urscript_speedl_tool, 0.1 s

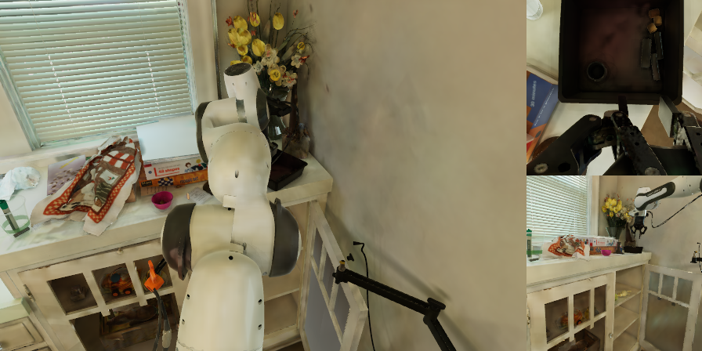R 4 585 935, 19 93 31, 73 7 -68, 36. Camera 718, 0 58 82, 100 0 0

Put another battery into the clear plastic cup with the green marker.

speedl(in_tool([0.005, -0.004, 0.004, 0.00, 0.00, 0.00]), a=5)
rq_move(154)
